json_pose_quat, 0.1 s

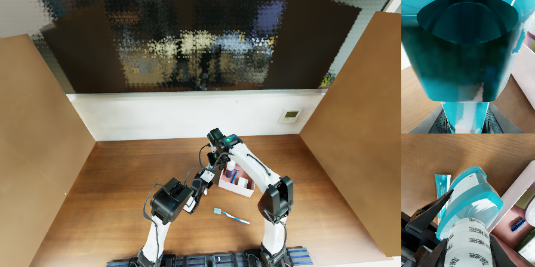R 393 -53 205, 29 10 -95, 26 -97 -3, 31. L 414 -26 93, 88 -44 -17, -47 -85 -25, 29. Camera -64 55 897, 70 -4 -71, -5 -100 1
{"right": {"position": [0.393, -0.053, 0.205], "rotation": [0.034, -0.980, -0.125, -0.153], "gripper": 0.031}, "left": {"position": [0.414, -0.026, 0.093], "rotation": [0.065, 0.716, -0.269, 0.641], "gripper": 0.029}}

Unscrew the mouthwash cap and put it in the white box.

{"right": {"position": [0.393, -0.051, 0.207], "rotation": [-0.011, -0.909, -0.384, -0.162], "gripper": 0.015}, "left": {"position": [0.413, -0.027, 0.093], "rotation": [0.069, 0.713, -0.278, 0.640], "gripper": 0.018}}
